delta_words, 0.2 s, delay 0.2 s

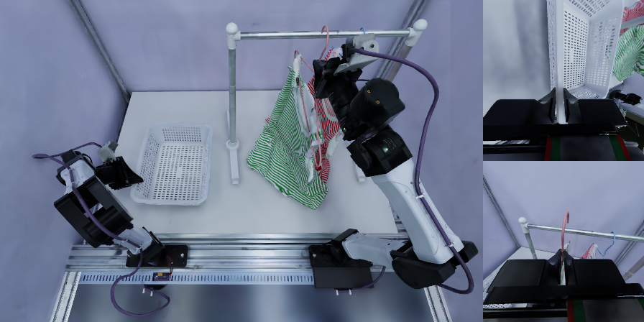R 169 411 500, -25 -20 95, 97 -3 25, 4. L -387 840 424, 46 69 56, 83 -56 1, 14. Camera 951, -2 86 51, 100 2 0

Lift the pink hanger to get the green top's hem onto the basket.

R left 9 up 15 near 58 tipaway 2 ccw 10 tipleft 2 close 4 L right 13 up 22 near 8 tipaway 3 cw 7 tipright 3 close 14
